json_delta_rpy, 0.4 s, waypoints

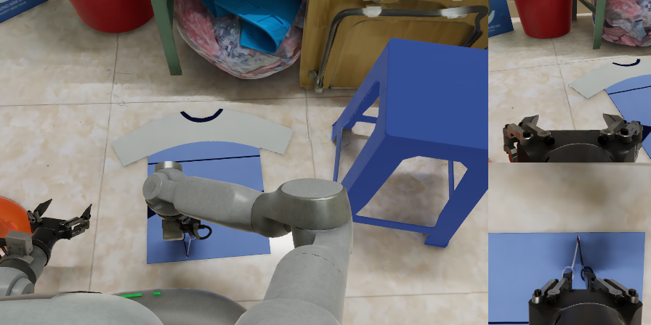R 383 -51 15, 0 -1 -100, -5 100 -1, 18. L 435 214 138, 82 -13 -56, -17 -99 -2, 97. Camera 24 -187 1167, 44 -2 -90, -4 -100 0

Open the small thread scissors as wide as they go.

{"right": {"position": {"x": -0.2, "y": 4.2, "z": -1.3}, "rotation": {"roll": 0.3, "pitch": 0.0, "yaw": 0.0}, "grip": 0.08}}
